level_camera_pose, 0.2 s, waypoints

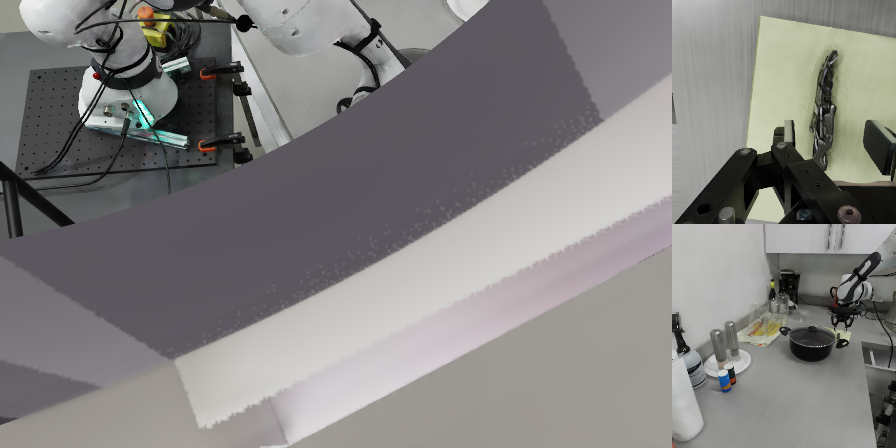R 143 1040 486, -2 100 1, 89 1 46, 54. Camera 1100, 0 92 38, 100 0 0
R536760371498600501589501546054

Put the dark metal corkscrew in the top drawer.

R537765371500600500588500547054
